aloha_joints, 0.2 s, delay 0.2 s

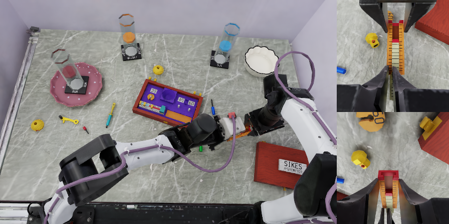R joints -2 96 68 -58 7 68, 295 -305 72, 6 -12 -99, -94 -33 -2, 28. L joints -60 123 78 23 9 6, 273 -219 82, 32 -87 -38, -94 -33 -3, 7. Camera 11 12 851, 40 -4 -92, 1 -100 5
[-1.048, 2.150, 1.357, 0.397, 0.158, 0.103, 0.08, -0.036, 1.676, 1.182, -1.015, 0.127, 1.192, 0.31]

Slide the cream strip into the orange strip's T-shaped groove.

[-1.048, 2.149, 1.356, 0.380, 0.160, 0.104, 0.07, -0.036, 1.676, 1.181, -1.015, 0.125, 1.195, 0.15]
